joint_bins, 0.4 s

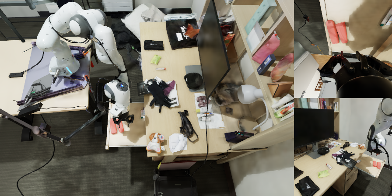R joints -13 49 -32 -119 17 171 39, 375 -490 35, -8 -36 -93, 100 1 -9, 55. Camera 475 -904 1275, 6 44 -90, 99 -10 1

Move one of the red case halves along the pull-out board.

99 117 150 110 125 141 105 162
